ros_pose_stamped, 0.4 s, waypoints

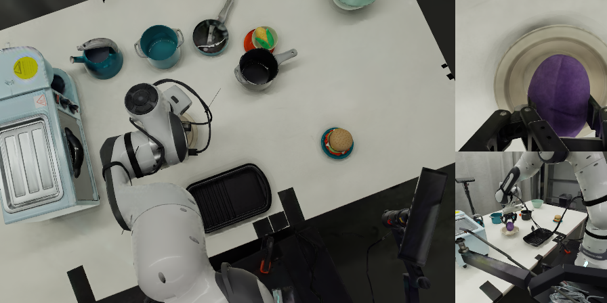R 624 -25 74, -2 -1 -100, 44 90 -2, 51. Camera 375 -92 1113, 12 -6 -99, -42 -91 0
pose: {position: {x: 0.6242, y: -0.0253, z: 0.0744}, orientation: {x: -0.225, y: -0.974, z: 0.008, w: 0.010}}
gripper: {position: 0.0508}

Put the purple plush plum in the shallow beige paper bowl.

pose: {position: {x: 0.6316, y: -0.0262, z: 0.0405}, orientation: {x: -0.224, y: -0.974, z: 0.001, w: 0.001}}
gripper: {position: 0.0111}
